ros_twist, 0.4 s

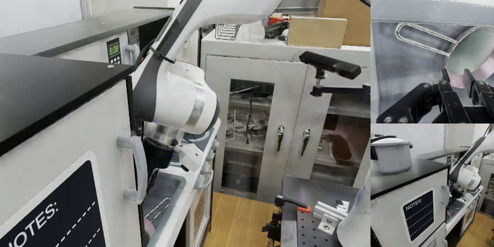R 523 93 -18, 24 39 -89, -17 92 36, 25. Camera 256 541 464, 28 -84 -46, -95 -31 0

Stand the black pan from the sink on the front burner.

twist: {linear: {x: 0.000, y: -0.001, z: -0.040}, angular: {x: 0.02, y: 0.01, z: 0.01}}
gripper: {position: 0.026}
